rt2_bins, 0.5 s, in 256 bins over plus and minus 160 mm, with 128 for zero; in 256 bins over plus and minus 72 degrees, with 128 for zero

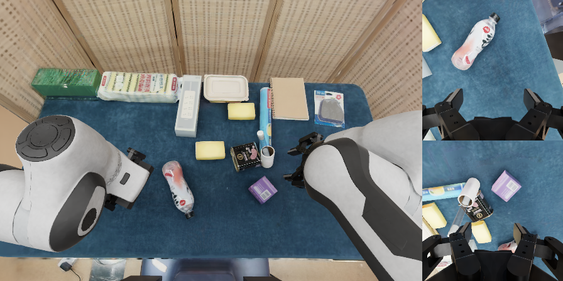R 408 -239 262, 15 30 -94, -96 27 -7, 60. L 352 180 256, 4 -2 -100, -91 42 -5, 85. Camera 222 -18 850, 39 -1 -92, 1 -100 2

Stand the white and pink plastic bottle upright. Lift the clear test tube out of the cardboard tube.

0 176 129 92 153 124 108 75 141 74 63 129 129 80 0
